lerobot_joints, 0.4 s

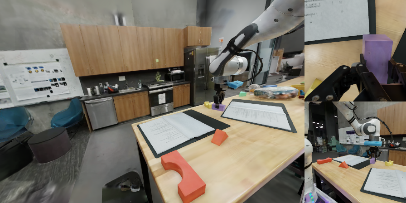R joints -13 5 -16 -127 3 132 -36, 477 -251 74, 1 2 -100, -9 100 2, 31. Camera 152 499 369, 81 -51 -30, -56 -82 -10
{"j1.pos": -12.8, "j2.pos": 4.7, "j3.pos": -15.6, "j4.pos": -126.7, "j5.pos": 2.9, "j6.pos": 132.4, "j7.pos": -35.8, "grip.pos": 37}

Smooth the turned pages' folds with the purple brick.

{"j1.pos": -9.7, "j2.pos": -2.6, "j3.pos": -12.6, "j4.pos": -134.5, "j5.pos": -1.2, "j6.pos": 133.6, "j7.pos": -23.1, "grip.pos": 0}
